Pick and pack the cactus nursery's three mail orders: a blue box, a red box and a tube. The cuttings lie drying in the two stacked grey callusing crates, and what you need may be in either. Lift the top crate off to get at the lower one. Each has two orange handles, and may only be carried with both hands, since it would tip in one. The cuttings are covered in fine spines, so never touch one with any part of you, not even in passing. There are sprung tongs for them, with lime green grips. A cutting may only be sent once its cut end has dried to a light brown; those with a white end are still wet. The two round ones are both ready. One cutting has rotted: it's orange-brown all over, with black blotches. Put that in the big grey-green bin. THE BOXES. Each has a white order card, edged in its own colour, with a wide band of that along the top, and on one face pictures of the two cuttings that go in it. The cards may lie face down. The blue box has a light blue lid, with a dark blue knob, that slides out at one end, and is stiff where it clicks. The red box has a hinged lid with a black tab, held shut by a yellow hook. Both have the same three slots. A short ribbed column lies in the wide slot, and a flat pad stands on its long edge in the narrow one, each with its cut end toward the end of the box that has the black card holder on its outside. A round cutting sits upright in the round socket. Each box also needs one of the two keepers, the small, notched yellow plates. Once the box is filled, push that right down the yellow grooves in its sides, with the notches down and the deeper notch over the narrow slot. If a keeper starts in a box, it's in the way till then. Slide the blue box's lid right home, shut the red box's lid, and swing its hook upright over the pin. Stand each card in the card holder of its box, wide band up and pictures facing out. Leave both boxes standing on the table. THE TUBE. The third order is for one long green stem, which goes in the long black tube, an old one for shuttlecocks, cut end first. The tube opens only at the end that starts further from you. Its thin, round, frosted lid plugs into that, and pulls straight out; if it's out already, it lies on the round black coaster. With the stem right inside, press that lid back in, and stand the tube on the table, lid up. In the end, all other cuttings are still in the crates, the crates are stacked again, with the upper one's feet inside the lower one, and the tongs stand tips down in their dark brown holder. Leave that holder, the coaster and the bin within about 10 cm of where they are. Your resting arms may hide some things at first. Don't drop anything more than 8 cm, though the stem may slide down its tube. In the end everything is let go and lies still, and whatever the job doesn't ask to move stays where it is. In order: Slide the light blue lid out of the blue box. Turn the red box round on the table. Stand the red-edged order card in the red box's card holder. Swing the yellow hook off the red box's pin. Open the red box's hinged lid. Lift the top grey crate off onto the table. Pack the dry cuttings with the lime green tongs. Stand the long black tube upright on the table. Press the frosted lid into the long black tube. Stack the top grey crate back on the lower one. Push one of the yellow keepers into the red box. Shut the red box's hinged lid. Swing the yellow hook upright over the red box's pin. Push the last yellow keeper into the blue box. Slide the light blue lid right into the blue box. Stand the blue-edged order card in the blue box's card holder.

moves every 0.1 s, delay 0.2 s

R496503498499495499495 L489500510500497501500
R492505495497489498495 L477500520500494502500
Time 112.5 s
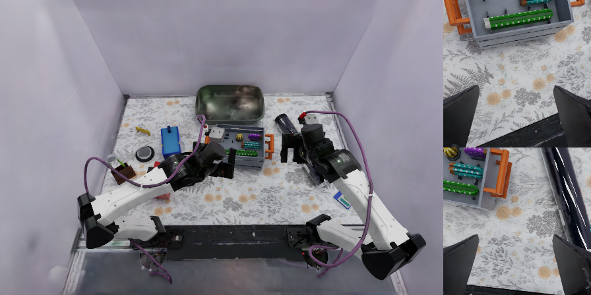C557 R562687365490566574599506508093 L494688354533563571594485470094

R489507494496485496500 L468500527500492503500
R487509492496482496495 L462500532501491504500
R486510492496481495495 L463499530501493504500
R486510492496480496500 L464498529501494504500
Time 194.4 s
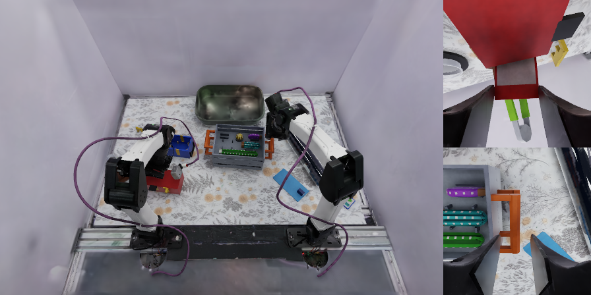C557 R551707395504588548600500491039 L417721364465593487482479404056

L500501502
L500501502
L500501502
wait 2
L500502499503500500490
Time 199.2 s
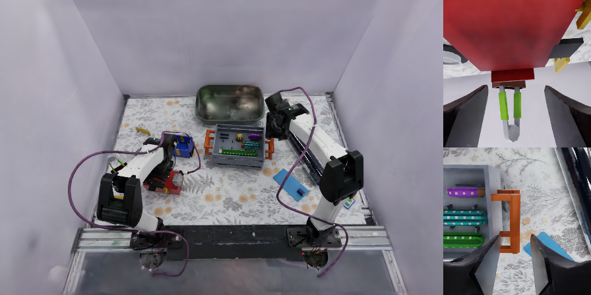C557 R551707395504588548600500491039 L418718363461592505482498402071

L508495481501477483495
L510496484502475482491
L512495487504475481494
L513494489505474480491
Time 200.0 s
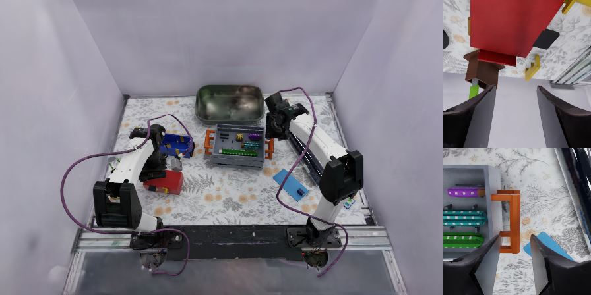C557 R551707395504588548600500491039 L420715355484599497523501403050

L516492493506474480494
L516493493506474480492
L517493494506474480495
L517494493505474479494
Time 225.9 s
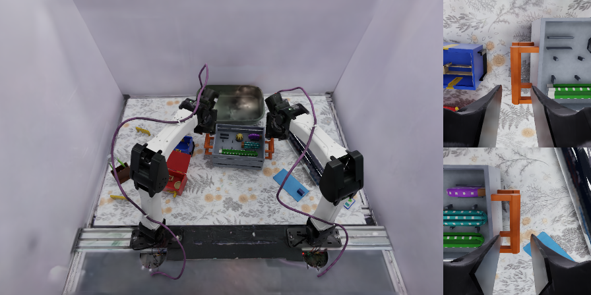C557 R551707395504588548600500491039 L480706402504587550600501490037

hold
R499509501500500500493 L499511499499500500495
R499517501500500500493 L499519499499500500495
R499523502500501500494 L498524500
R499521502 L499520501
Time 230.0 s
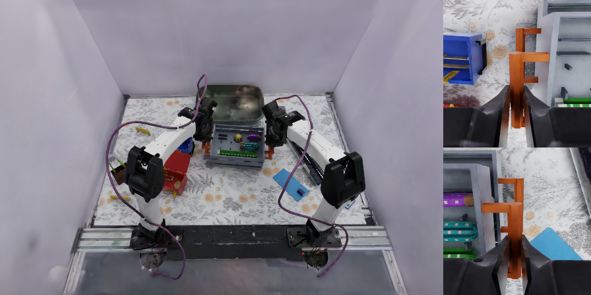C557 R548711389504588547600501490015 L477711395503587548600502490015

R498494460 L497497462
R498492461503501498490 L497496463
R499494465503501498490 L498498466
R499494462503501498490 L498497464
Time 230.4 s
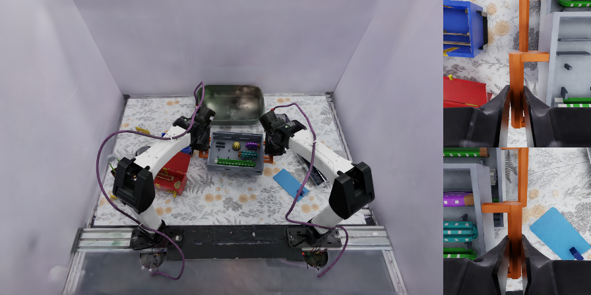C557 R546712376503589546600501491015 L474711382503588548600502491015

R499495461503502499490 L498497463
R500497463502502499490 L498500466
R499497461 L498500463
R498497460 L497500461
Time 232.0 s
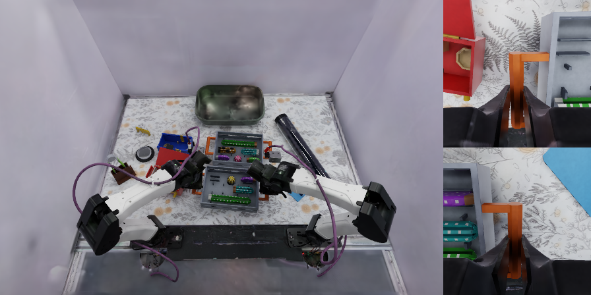C557 R540725345503588547600501491015 L469724351504587549599501490015

R504512503502501498490 L503515503
R504511503502501498490 L503514504
R504508502502501498490 L503511504
R505508502502501498490 L504511504
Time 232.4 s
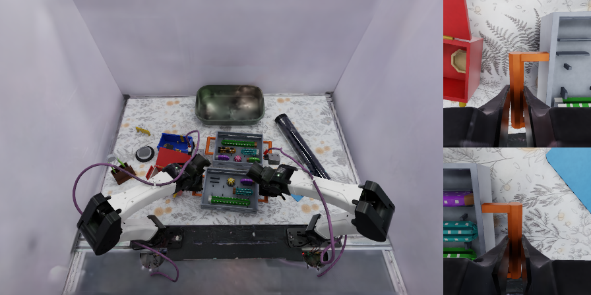C557 R540729345503588547600501491015 L469728351504587550599501490015

R505508502502501498490 L504512503
R505509503502501498490 L504512503
R505506503502501498490 L503510503
R505503503502501498490 L503507503
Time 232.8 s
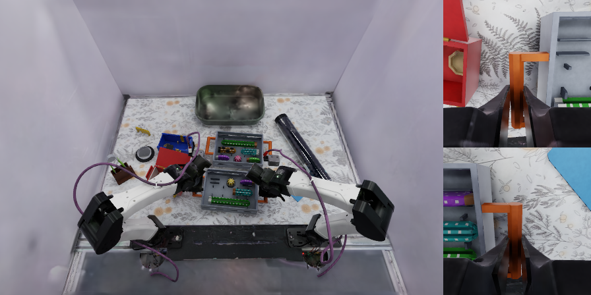C557 R540731345503588547600501491015 L469730351504587550599501490015

R505501502502501498490 L503505503
R505501502502501498490 L503505503
R505501502502501498490 L503505503
R505500502502501498490 L503504503
R504499502 L502503502
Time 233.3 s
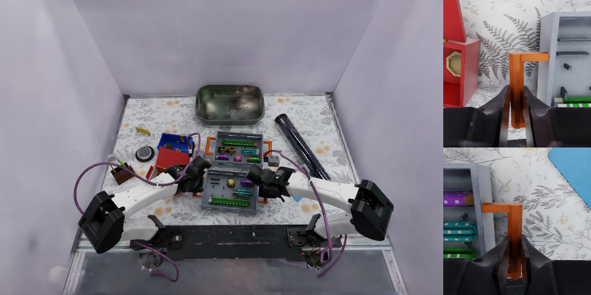C557 R540732345504588547600501490015 L469731351504587550599501490015

R502499502
R502498502
R501499501
hold
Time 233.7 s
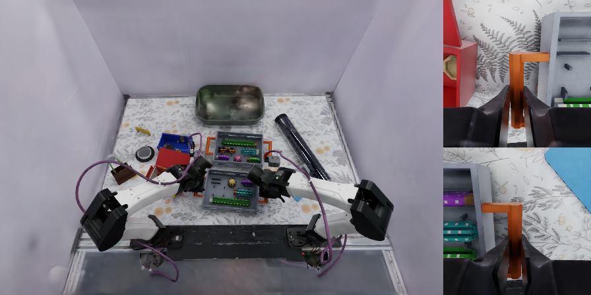C557 R541732345505588548599500490015 L470732352504587550599501490015

hold
R501499501501500499521 L499500499500500501521
R501499501500500499521 L499500499500500501521
R501499501500500500520 L499500499500500501520
R498500497 L497500500
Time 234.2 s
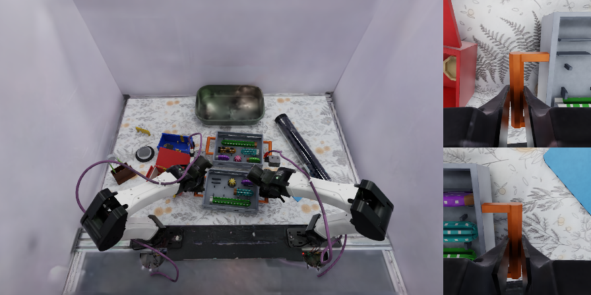C557 R542732346507586550599499489033 L470732352504587550599501489033

R497501495497499502500 L497500500
R496501495497498502500 L497500500
R497501496497499502500 L497500500
R497483493497499502500 L497482497
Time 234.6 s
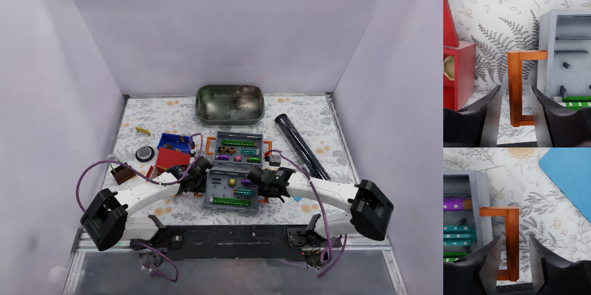C557 R542732346507586551599498489035 L470732352504586550599502489035

R497465491 L497465494
R509455500495497499507 L484454496499495500500
R523454510492495496507 L472448501501491498500
R538472515488493492514 L456463502499488499506
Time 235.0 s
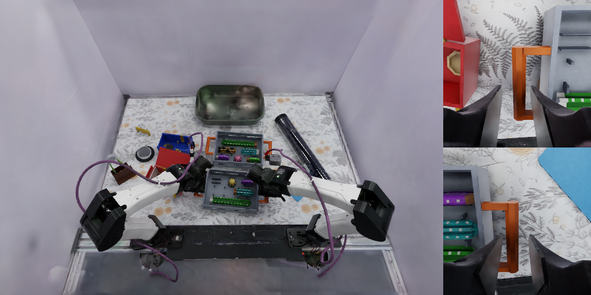C557 R541725346505587550599500490036 L469726351503587550599503489035

R546487517485490490509 L447478502497487501506
R542495514485486491506 L451487501496490501505
R537497516485484493509 L456489502497493500505
R534496519486483496509 L459488503498495499500
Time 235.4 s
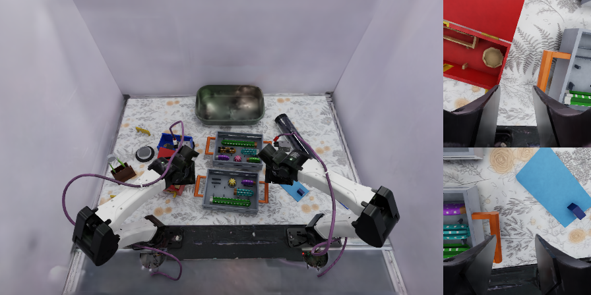C557 R554717353510591541599494490050 L455717353495586551600502508041

R531495521487483498507 L461487504499495499500
R532495522489482500509 L461487505499496499500
R531494523490481501509 L462486507500496498500
R530495523491482502507 L463484509501496498500
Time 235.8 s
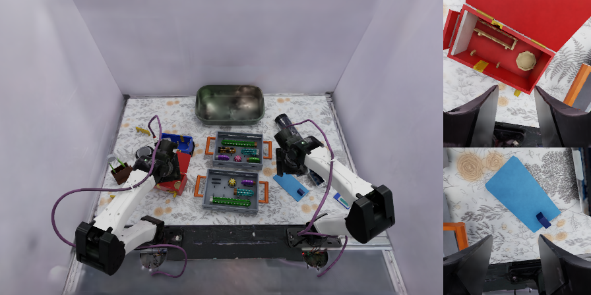C557 R566716360510595531599490499060 L440716355487587547598503521045

R531495525492482503510 L463483510503496498507
R531495525493482504509 L463483511503497498507
R530495525495482505506 L463485511503497499506
R530494525496482506509 L462485513503496499505
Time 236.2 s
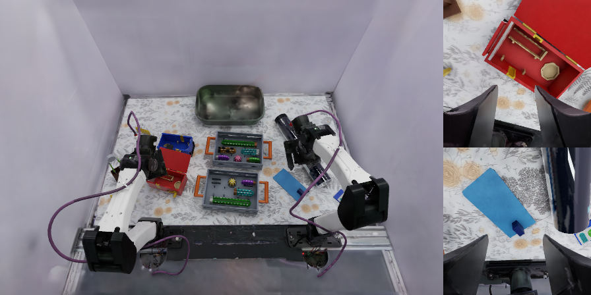C557 R577715367506597524599491510076 L426713356482587546594502534052

R530494526498482506509 L462485515503497499500
R530494526498483506507 L462484517504496500500
R531495527500483506510 L460483519505496500500
R530496526501483507509 L460483520506496501500
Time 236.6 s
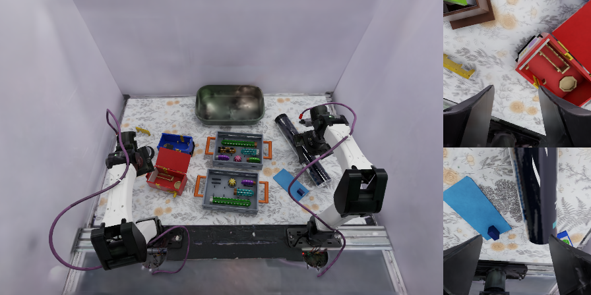C557 R589714375500598521598495521085 L412711357476588541589503545056

R528496525502484507507 L461483519507496501500
R518497518502487506500 L471485517507499501500
R506498512502489505500 L476485516507500502507
R497499505501492504500 L480486516506500502507
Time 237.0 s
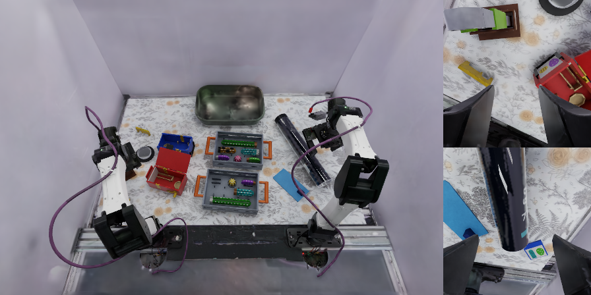C557 R600713382495597522595498530093 L400709359471587539584503555056

R495498503501494504500 L479486516506500502506
R495498504501496504500 L480487515506500501500
R495498504501497503500 L482487514506500501500
R495498504501498503500 L486487513506501501500
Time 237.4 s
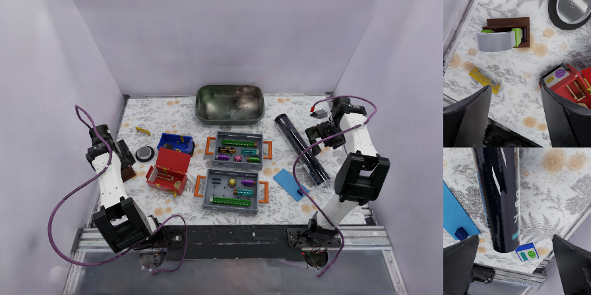C557 R601713382493597522594499535093 L395708361469587539582503558063

R496499504500498503500 L488487514505502501500
R497500502 L488488513505502501500
R498501501 L488489513505501501500
L488489511505501501500
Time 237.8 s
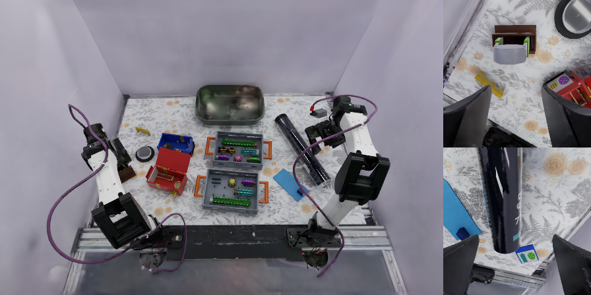C557 R600712384490597522593501537093 L392707362467586539580503560063

L491489511505502501500
L493489511505503502500
L495490510505503502500
L496490510505503501500
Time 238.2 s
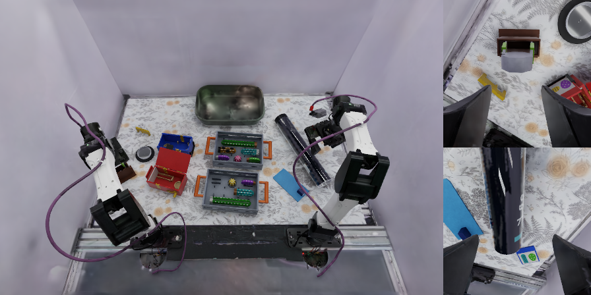C557 R599712383489597521593503537093 L390707362467586538579503562063

L496490510505503501500
L497491509505503501500
L497492509504503501500
L498494506503503501500
L499496504
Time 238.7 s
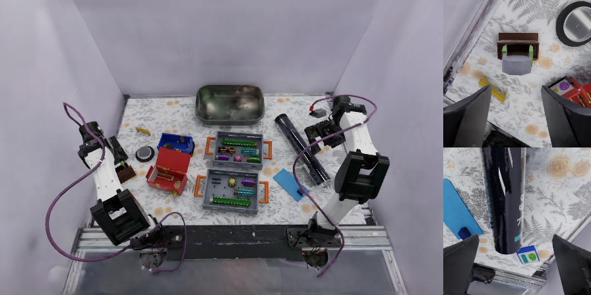C557 R599712383489597521593503537093 L389705364466585541580502560063

L500499502
hold
hold
hold
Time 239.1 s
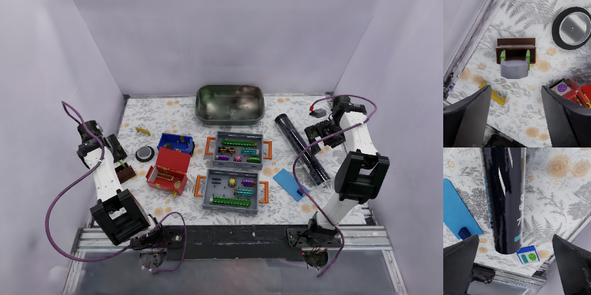C557 R599712383489597521593503537093 L389704365467584543581502559063

hold
L496512504
L493521508
L492525509
L493529507499499499500
L495528504
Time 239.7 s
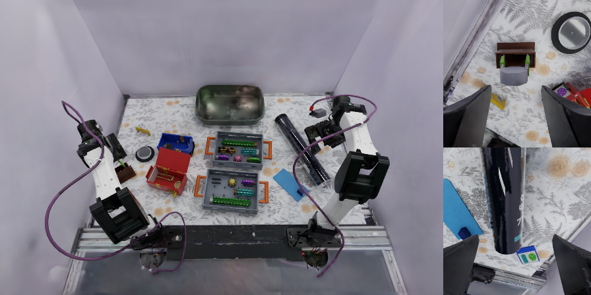C557 R599712383489597521593503537093 L387706368466583544581502559063

L496525504
L497523502
L498521501
L499519499
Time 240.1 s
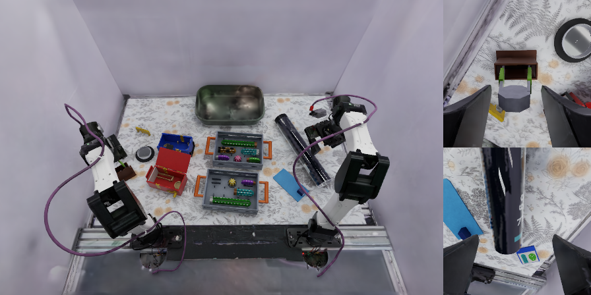C557 R599712383489597522593503537093 L385712370466583544581502559063

L500518499
L501519498
L501520498
L502518496497499498500
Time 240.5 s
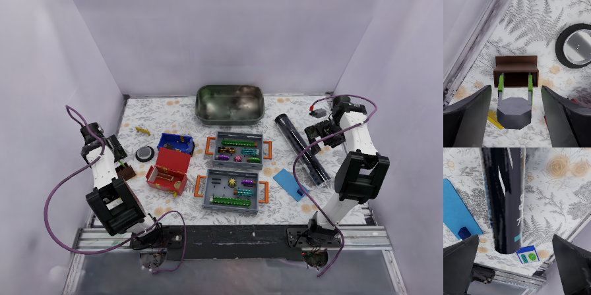C557 R599712383489597521593502537093 L383714372465582545580501559063

L502515495497499498500
L503513494498500498500
L503512494
L504512494
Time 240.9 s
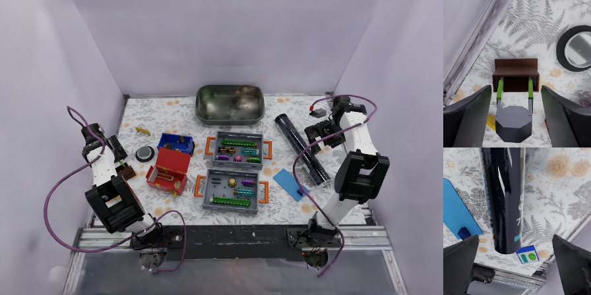C557 R599712383489597521593502537093 L383716372466583545580501559063

L504512493497499498500
L504510494497500499500
L503505496
L501503498
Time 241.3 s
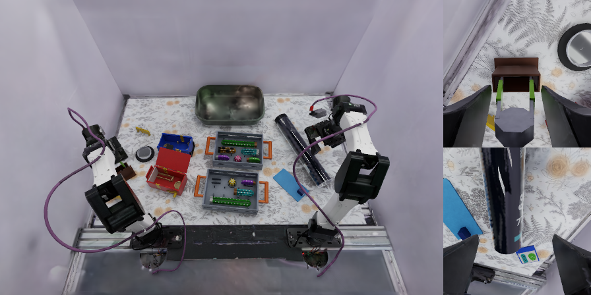C557 R599712383489597521593502537093 L384718371467584544580501559063

hold
hold
hold
L500499500500500500460
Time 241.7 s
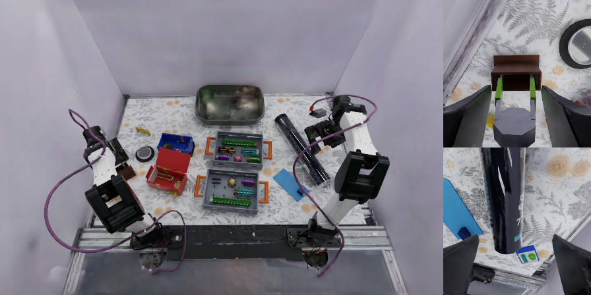C557 R599712383489597521593502537093 L384719371467584543580501559063

L500500500500500500460
L501499500500500500460
L501499500500500500471
L501500500500500500472
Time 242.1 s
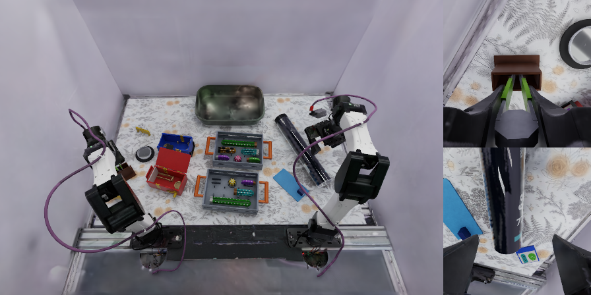C557 R599712383489597521593502537093 L384719371467584543580501559028

L500499500500500500472
L500500500500500500472
L500485500
L500471500
L500457500
L499446502
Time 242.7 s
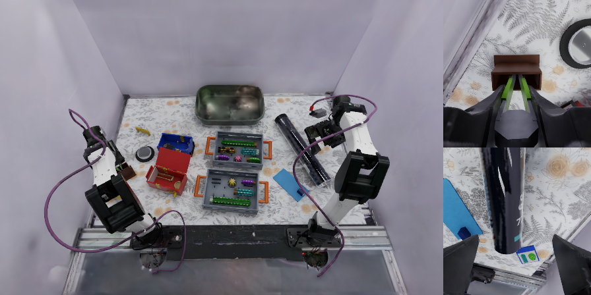C557 R599712383489597521593502537093 L384718370467585542580502559028

L500444500
L502446498
L502461497
L502477497
